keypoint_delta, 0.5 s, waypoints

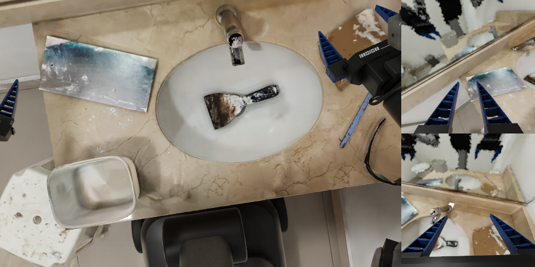R 246 599 168, -34 55 76, 91 -1 41, 101. L -377 639 79, 25 47 85, 91 18 -36, 39. Camera 831, -2 100 -3, 100 2 0

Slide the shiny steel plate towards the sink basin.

L499526576438567455526569441
